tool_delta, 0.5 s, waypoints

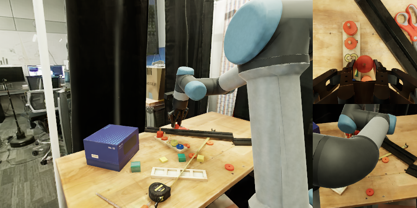R 98 332 858, -12 97 21, 80 -3 60, 34. Camera 444, -1 25 97, 100 3 0

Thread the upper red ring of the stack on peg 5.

R583461536503507501483
